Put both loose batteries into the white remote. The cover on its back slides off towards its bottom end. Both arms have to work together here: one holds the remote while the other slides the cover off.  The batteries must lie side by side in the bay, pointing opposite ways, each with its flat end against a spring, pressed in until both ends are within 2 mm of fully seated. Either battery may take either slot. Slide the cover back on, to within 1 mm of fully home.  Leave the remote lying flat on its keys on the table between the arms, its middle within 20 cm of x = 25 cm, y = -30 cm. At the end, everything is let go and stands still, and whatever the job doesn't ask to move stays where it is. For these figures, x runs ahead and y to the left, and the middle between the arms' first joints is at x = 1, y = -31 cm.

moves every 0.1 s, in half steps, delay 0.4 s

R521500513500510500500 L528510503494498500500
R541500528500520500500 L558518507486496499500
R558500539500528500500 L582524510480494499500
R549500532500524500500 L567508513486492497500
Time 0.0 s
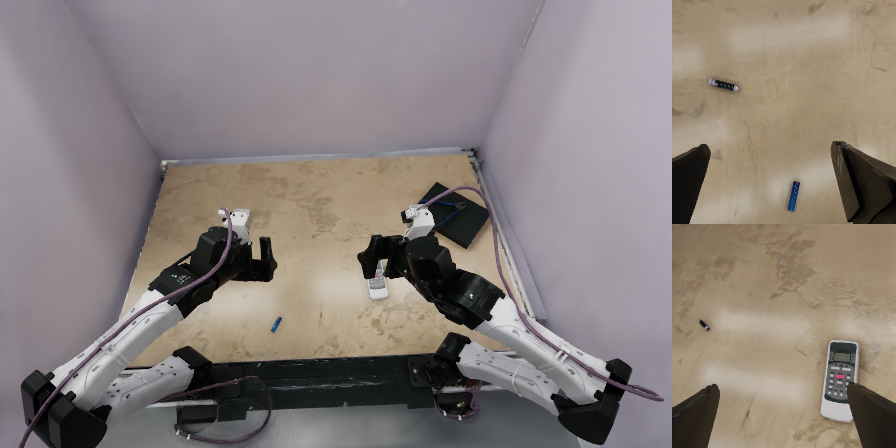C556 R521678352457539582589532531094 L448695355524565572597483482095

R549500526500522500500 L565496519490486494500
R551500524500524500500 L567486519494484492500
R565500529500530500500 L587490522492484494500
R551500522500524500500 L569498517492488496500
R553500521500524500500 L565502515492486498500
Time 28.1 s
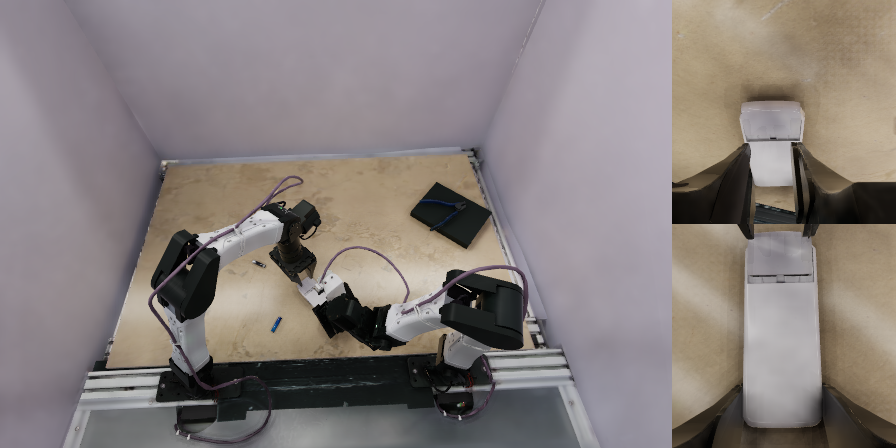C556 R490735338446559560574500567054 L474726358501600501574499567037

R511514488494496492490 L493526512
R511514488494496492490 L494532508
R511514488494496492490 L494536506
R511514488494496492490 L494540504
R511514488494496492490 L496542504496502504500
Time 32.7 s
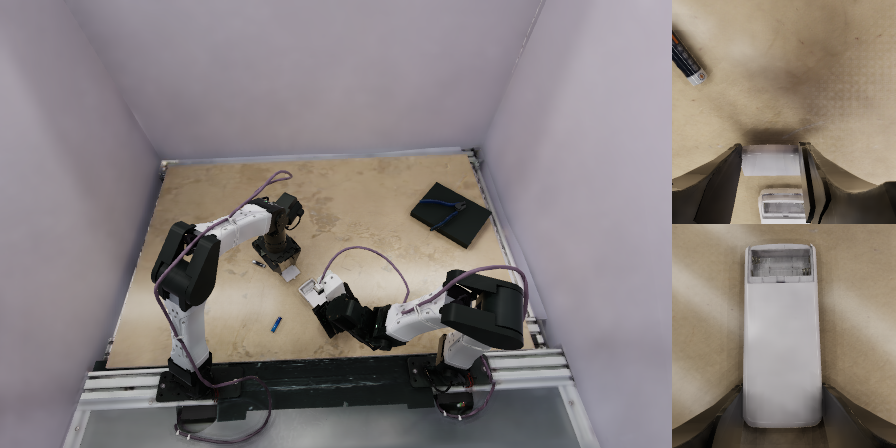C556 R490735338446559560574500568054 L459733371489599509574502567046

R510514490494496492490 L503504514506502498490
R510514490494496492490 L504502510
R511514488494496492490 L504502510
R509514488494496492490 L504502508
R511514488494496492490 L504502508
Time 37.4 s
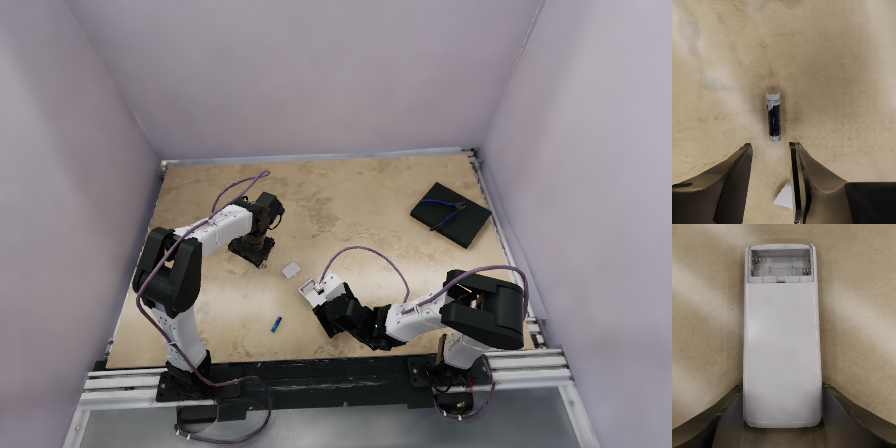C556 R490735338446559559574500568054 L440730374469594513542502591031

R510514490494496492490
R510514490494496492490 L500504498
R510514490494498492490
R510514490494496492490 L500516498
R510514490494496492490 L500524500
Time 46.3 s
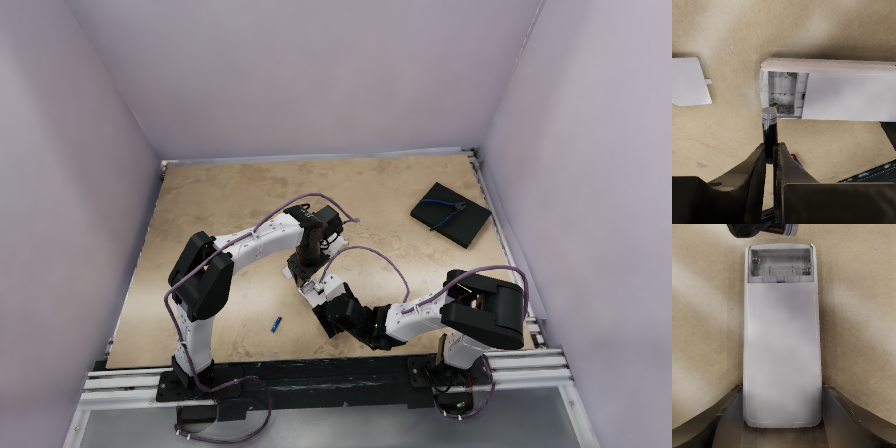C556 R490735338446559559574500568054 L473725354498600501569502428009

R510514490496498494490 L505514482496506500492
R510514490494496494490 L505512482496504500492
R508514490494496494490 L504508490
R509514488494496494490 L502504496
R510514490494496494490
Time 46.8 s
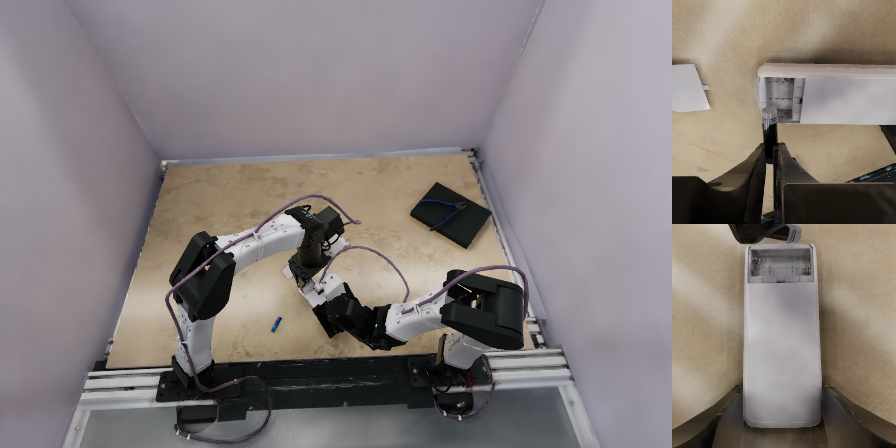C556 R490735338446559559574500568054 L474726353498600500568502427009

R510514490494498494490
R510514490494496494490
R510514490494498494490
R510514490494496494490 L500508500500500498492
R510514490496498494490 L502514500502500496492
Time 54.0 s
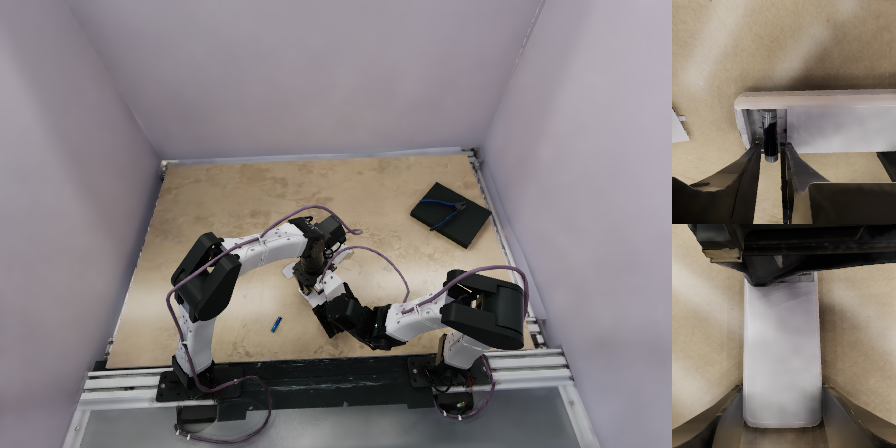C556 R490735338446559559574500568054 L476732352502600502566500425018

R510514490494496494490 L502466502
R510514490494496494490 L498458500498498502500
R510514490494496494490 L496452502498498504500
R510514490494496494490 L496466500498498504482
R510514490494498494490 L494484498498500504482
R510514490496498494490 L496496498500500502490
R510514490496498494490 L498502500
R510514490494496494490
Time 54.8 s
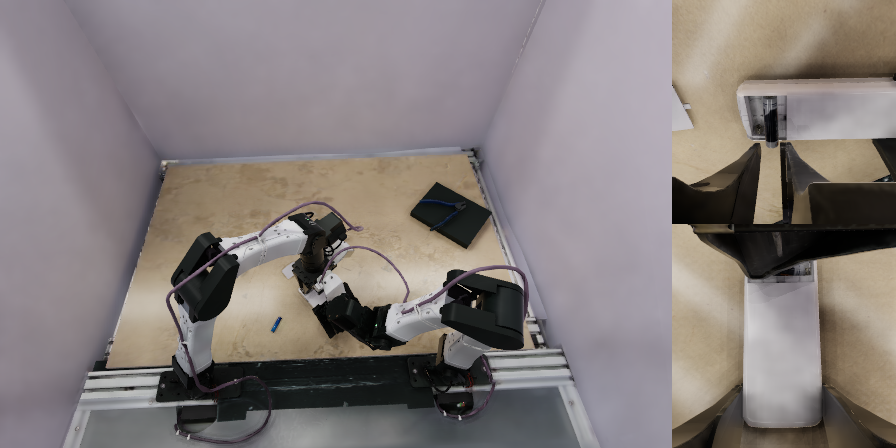C556 R490735338446559559574500568054 L476728352501600501566500425011

R510514490494496494490
R510514490494496494490
R511514488494496494490
R510514490494496494490
R510514490494498494490
R510514490496498494490
R510514490496498494490
R510514490494496494490
R510514490494496494490
R510514490494496494490 L502506502
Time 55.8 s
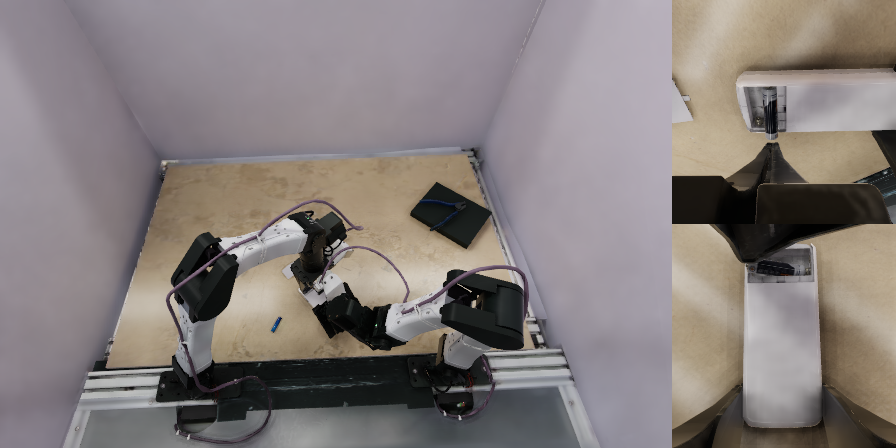C556 R490735338446559559574500568054 L475728351500600499566500425000

R510514490494496494490 L502514504
R510514490494496494490 L502524502
R510514490496498494490 L502530502
R510514490496498494490 L504536502
R510514490494498494490 L504538504
R510514490494496494490 L506532504
R510514490494496494490 L504532504498500504500
R509514488494496494490 L506506504
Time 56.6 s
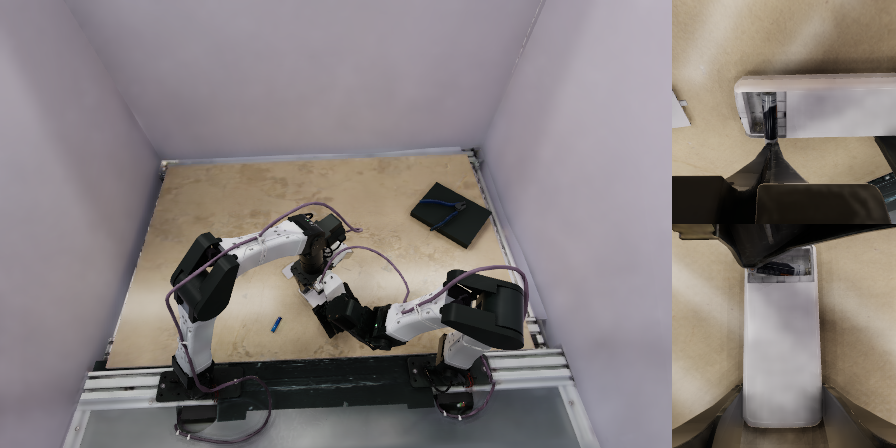C556 R490735338446559559574500568054 L475730351500600500566500425000

R511514488494496494490 L508482508498500504500
R510514490494496494490 L510488510
R510514490494496494490 L511498513
R510514490496498494490 L506524506
R510514490496498494490 L502540502496498506500
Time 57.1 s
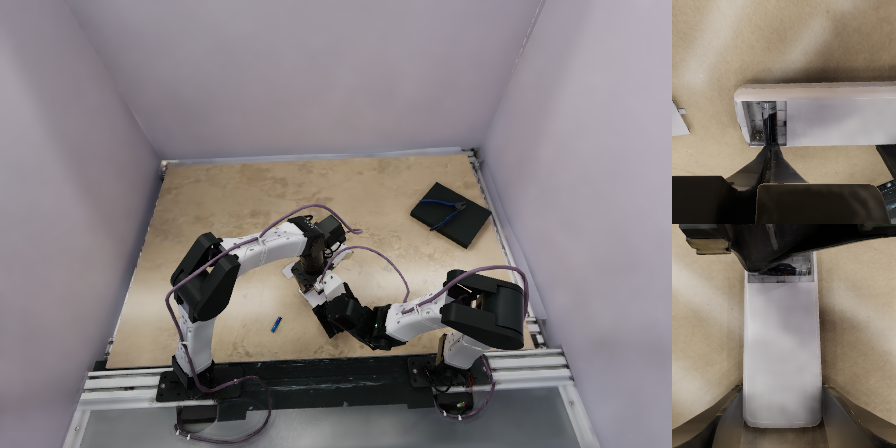C556 R490735338446559559574500568054 L476730352502600502566500425000

R510514490494498494490 L502550502494498506500
R510514490494496494490 L498554500494498508500
R510514490494496494490 L496562496492498510500
R509514488494496494490 L494568492492500510500
R510514490494496494490 L490572490489500512500
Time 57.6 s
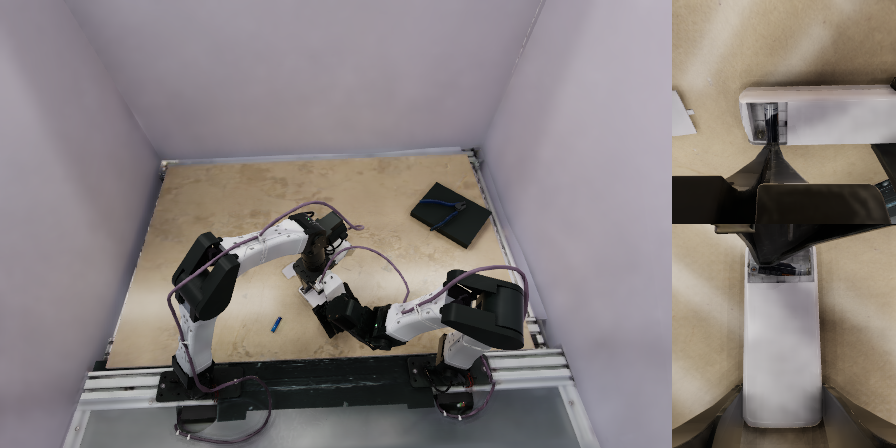C556 R490735338446559559574500568054 L477729353502600502566500425000

R510514490494496494490 L487576487489498512500
R510514490494496494490 L485570485487498513500
R510514490496498494490 L485566485487498513500
R510514490496498494490 L488538489492500510500
R510514490494498494490 L492510494496500506500
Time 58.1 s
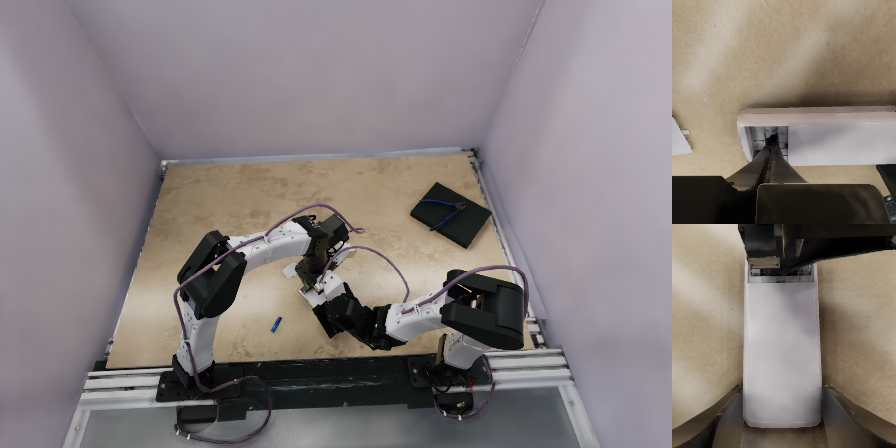C556 R490735338446559559574500568054 L478734354502600502566500425000

R510514490494496494490 L492492494496498506500
R510514490494496494490 L494476494496498506500
R509514488494496494490 L496464496
R510514490494496494490 L498454498
R510514490494496494490 L502460504
R510514490494498494490 L502470504
R510514490496498494490 L502480504
R510514490496498494490 L504486504
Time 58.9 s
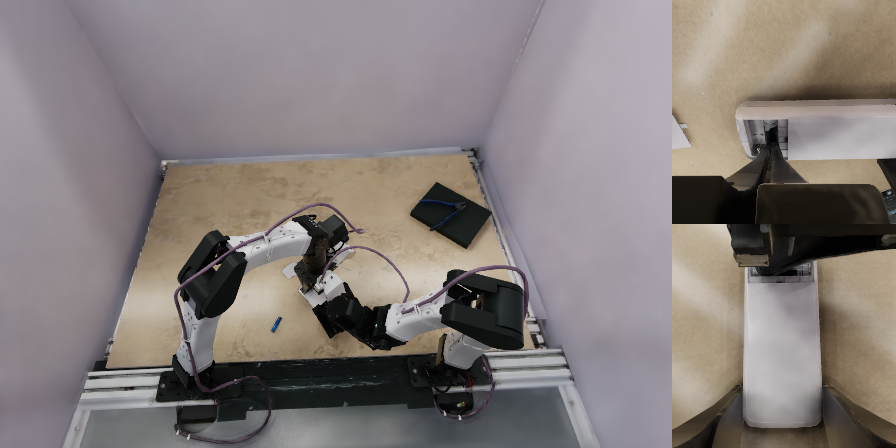C556 R490735338446559559574500568054 L477732353500600500566500425000

R510514490494496494490 L506486504
R510514490494496494490 L506490506
R508514490494496494490 L502496502
R508514490494496494490
R510514490494496494490
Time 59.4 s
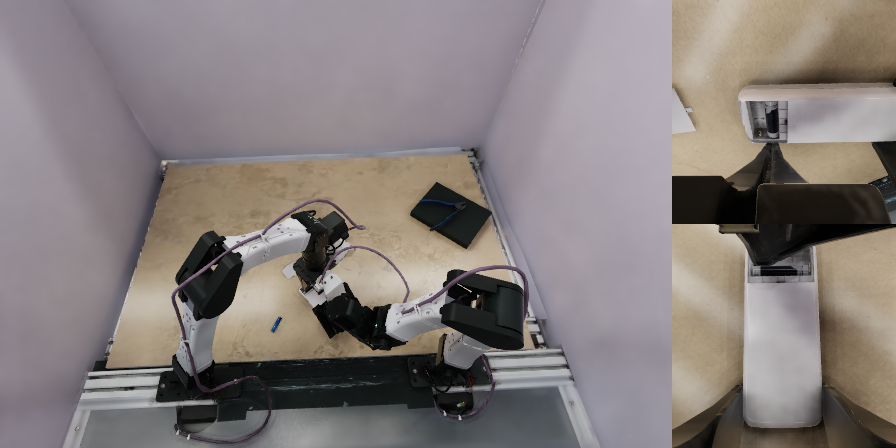C556 R490735338446559559574500568054 L477728353500600500567500425000

R510514490496498494490
R510514490496498494490
R510514490494498494490 L476492499502494498514
R510514490494496494490 L452482498502488498507
R510514490494496494490 L429480479504476496512
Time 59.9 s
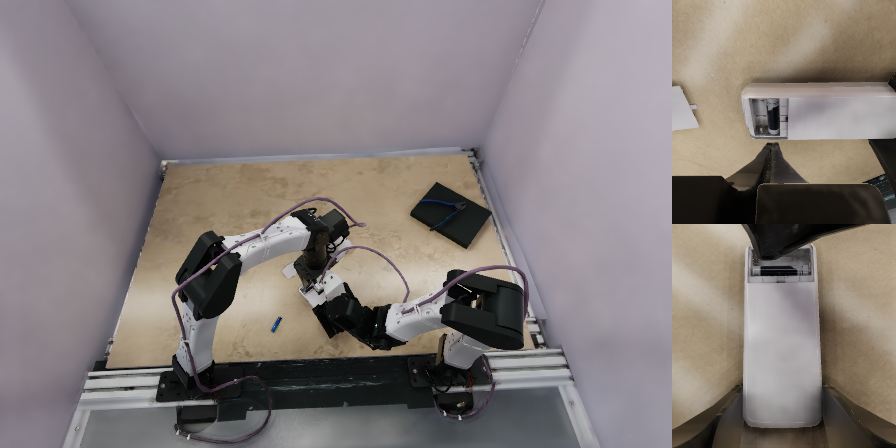C556 R490735338446559559574500568054 L477728354500600501567500426000

R509514488494496494490 L416484464506466496500
R508514490494496494490 L438496467504472496505
R510514490494496494490 L452506458504470496509
R510514490494496494490 L464516454504468494509
R510514490496498494490 L464522454502470498507
R510514490496498494490 L472516455504472496509
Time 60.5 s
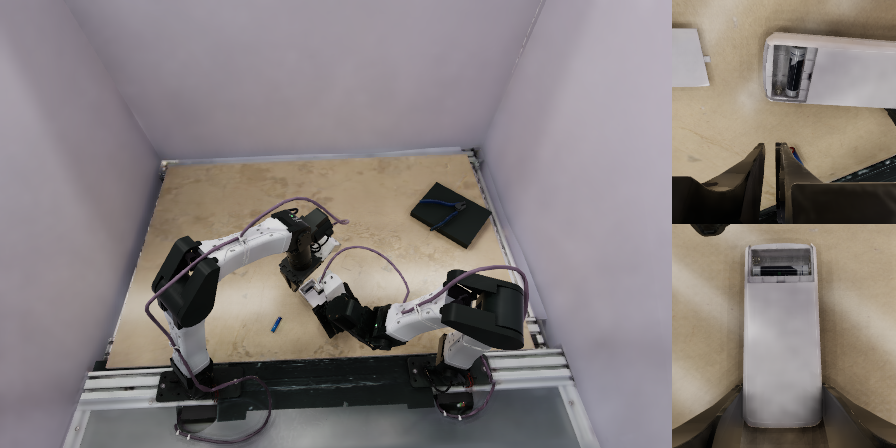C556 R490735338446559559574500568054 L467723350501600502574501433012

R510514490496498494490 L484514463506474496509
R508514490494496494490 L486522459504476496506
R510514490494496494490 L488520461502480498500
R510514490494496494490 L495520472502486498500
R509514488494496494490 L499522478502490498500
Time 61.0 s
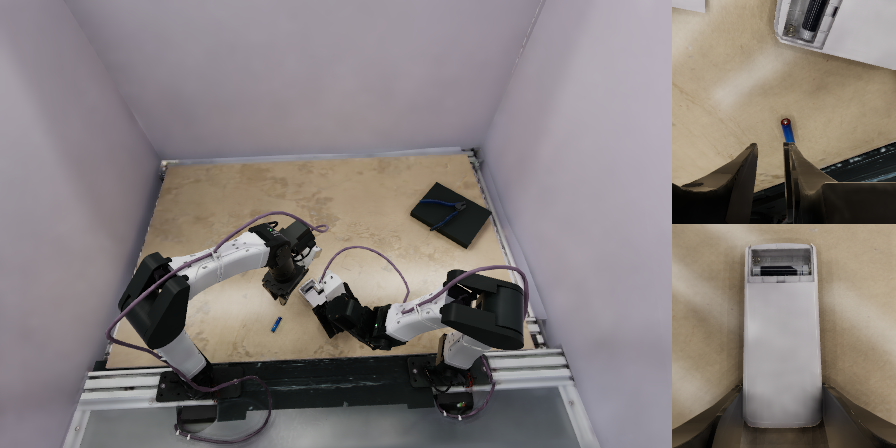C556 R490735338446559559574500568054 L460723341503600505585501448029

R510514490494496494490 L499526482502492500500
R510514490494498494490 L499530482500494500500
R510514490494498494490 L499530482500494500500
R510514490496498494490 L499530484
R510514490494496494490 L499528482502496498500
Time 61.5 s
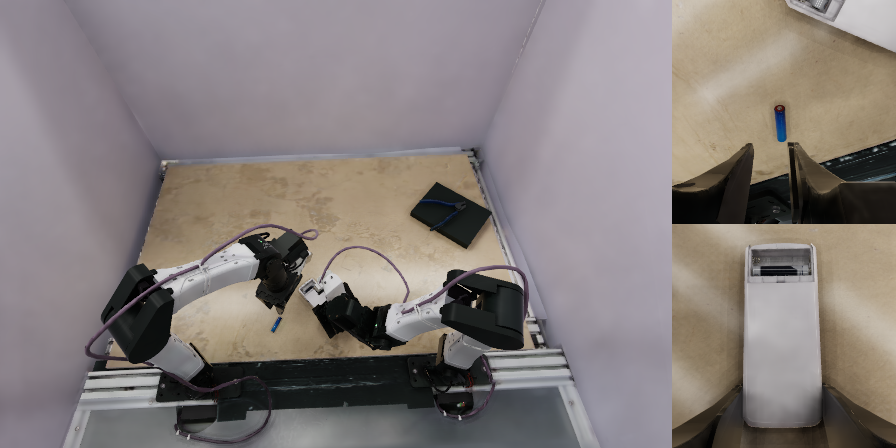C556 R490735338446559559574500568054 L458724336503600507590500457029

R509514488494496494490 L501522486
R509514488494496494490 L500518490
R510514490494496494490 L500514494
R510514490494496494490 L498516496
R510514490494496494490 L498516494
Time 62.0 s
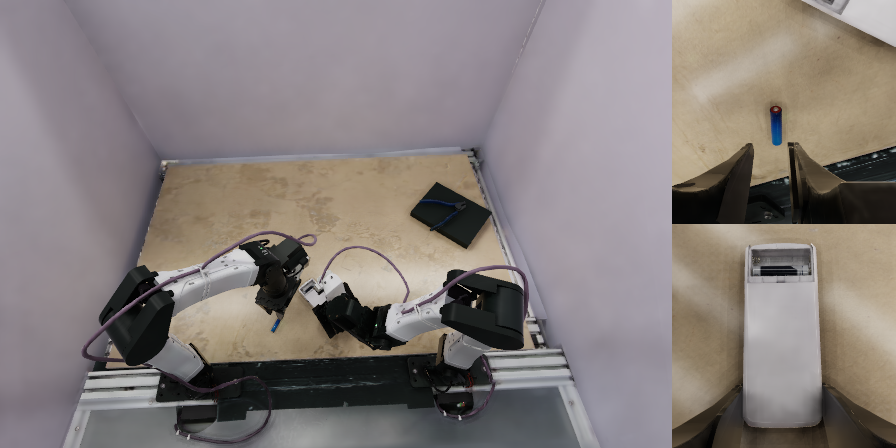C556 R490735338446559559574500568054 L458727334503600507591500460029

R510514490496498494490 L498514494
R510514490496498494490 L500508496
R510514490494498494490 L500504500
R510514490494496494490
R510514490494496494490
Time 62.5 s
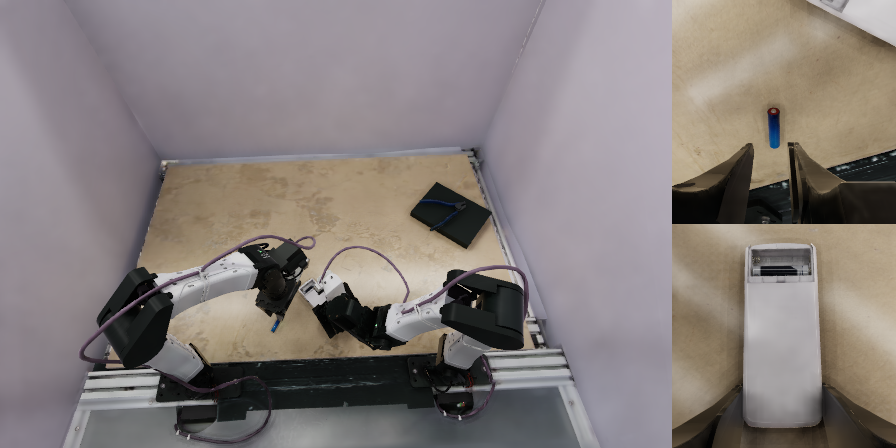C556 R490735338446559559574500568054 L458728333504600508592500460029

R509514488494496494490
R510514490494496494490
R510514490494498494490 L498514498
R510514490494496494490 L498524498
R510514490496498494490 L498530498
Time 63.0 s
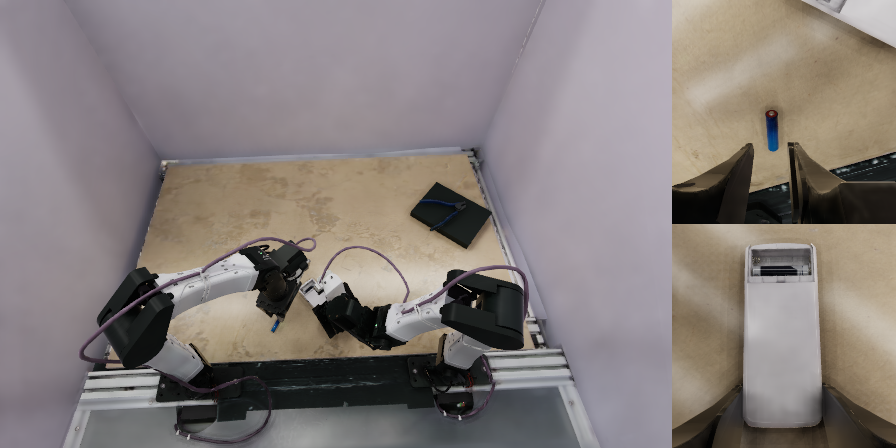C556 R490735338446559559574500568054 L458729333504600508592500460029

R510514490494496494490 L500528500
R510514490494498494490 L504526502
R510514490494496494490 L504524504
R508514490494496494490 L504524504
R510514490494496494490 L502524502
R510514490496498494490 L502522502
R510514490496498494490 L502516502
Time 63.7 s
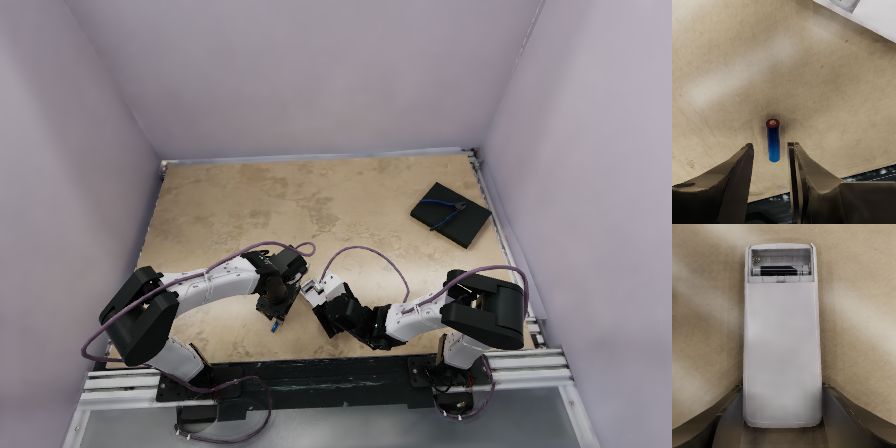C556 R490735338446559559574500568054 L457733332504600508592500460029

R510514490494498494490 L502510502
R510514490494496494490 L500508502
R510514490494496494490 L500506500
R509514488494496494490 L498506498
R509514488494496494490 L498504498
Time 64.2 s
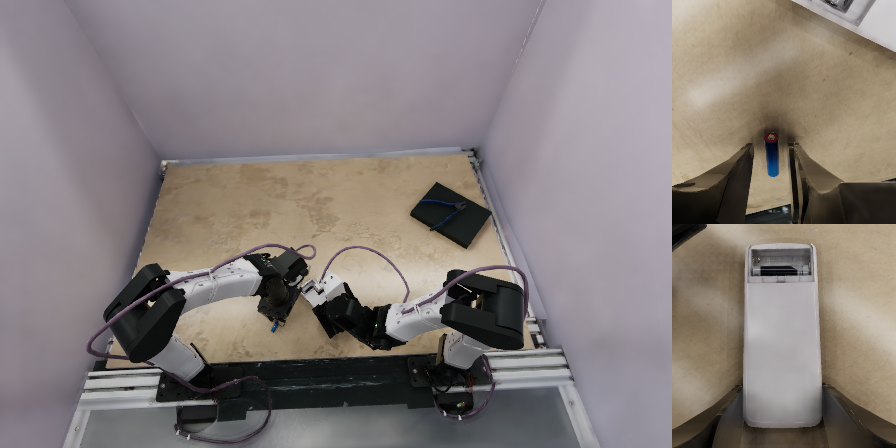C556 R490735338446559559574500568054 L458736332504600508592500460029

R510514490494498494490
R510514490494496494490
R510514490494496494490
R510514490494496494490 L500500500500498502471
R510514490496498494490 L500500500500500502471
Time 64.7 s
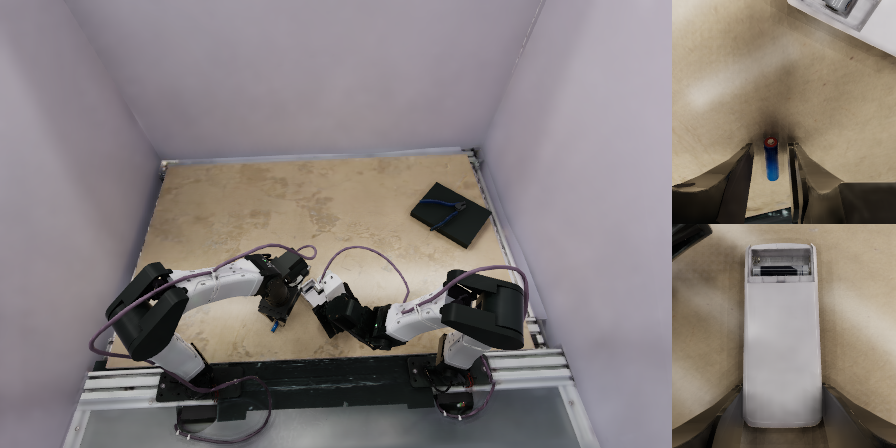C556 R490735338446559559574500568054 L458737332504600508592500460029

R510514490496498494490 L500500500500500500481
R510514490494498494490 L500500500500500500492
R510514490494496494490 L500500500500500500492
R510514490494496494490 L500500500500500500492
R509514488494496494490 L500476500
R511514488494496494490 L500452502
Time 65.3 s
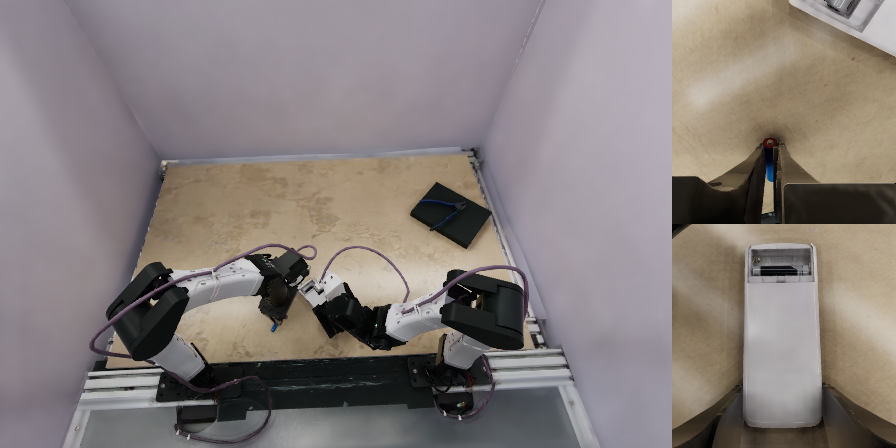C556 R490735338446559559574500568054 L458737332503600508592500460009

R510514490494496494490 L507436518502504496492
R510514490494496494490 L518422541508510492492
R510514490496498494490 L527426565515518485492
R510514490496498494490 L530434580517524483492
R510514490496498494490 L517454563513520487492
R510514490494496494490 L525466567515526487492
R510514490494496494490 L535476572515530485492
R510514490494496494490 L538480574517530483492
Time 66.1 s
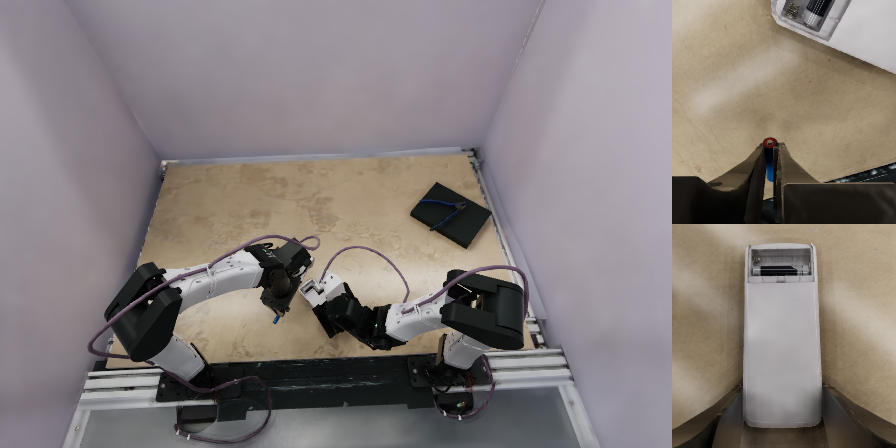C556 R490735338446559559574500568054 L460729337506599511590500456009

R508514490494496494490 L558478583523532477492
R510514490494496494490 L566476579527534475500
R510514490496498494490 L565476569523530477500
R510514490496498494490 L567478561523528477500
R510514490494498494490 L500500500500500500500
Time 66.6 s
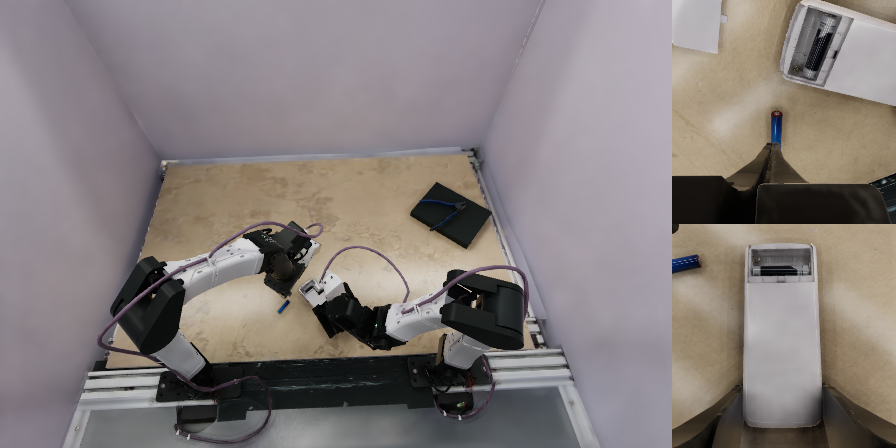C556 R490735338446559559574500568054 L463726347511598516584499445000

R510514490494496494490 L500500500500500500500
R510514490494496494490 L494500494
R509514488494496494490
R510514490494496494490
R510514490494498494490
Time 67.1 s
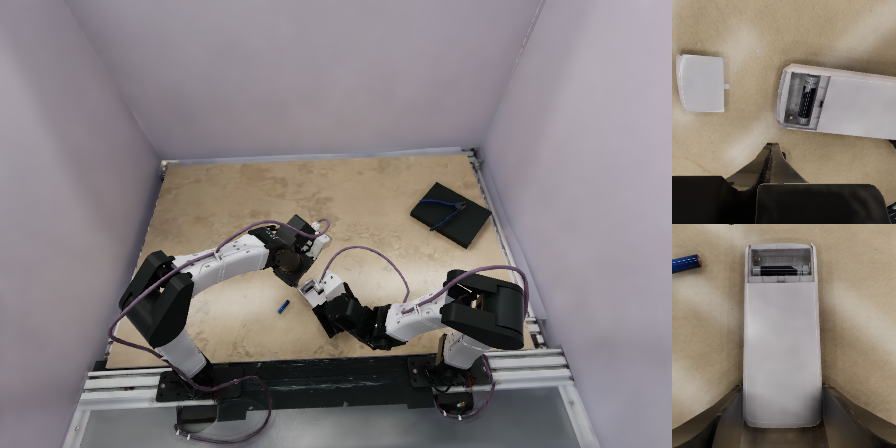C556 R490735338446559559574500568054 L469726354518596521577499437000

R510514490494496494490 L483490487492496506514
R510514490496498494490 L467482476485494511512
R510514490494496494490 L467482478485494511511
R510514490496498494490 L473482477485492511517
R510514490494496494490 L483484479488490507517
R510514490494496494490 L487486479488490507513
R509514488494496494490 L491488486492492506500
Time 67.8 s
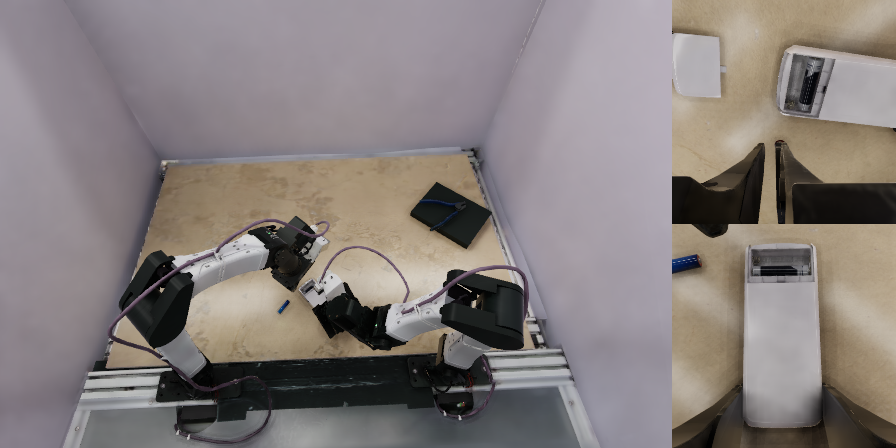C556 R490735338446559559574500568054 L465727350513598516578499437013

R510514490494496494490 L496492492494494504500
R510514490496498494490 L502498496496494502500
R510514490494498494490 L506502496
R510514490494498494490 L508506494498496502500
R510514490494496494490 L508506492
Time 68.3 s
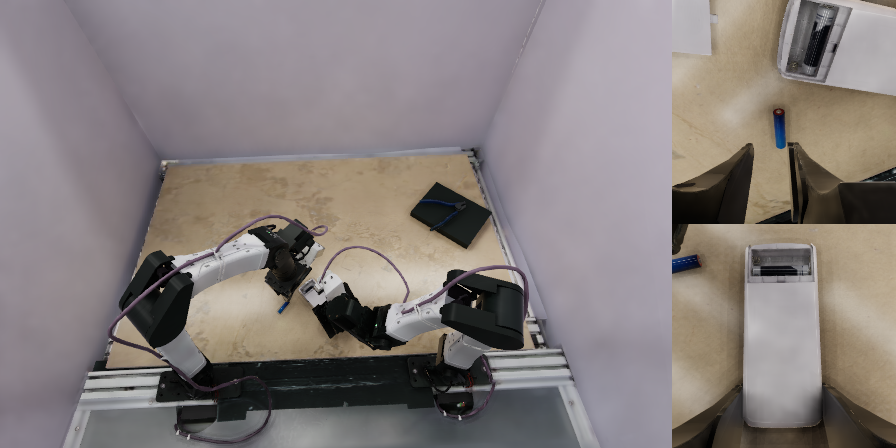C556 R490735338446559559574500568054 L462727346507599509580499440029

R509514488494496494490 L506508492498498502500
R509514488494496494490 L504506496
R508514490494496494490 L502504498
R510514490494496494490
R510514490494496494490
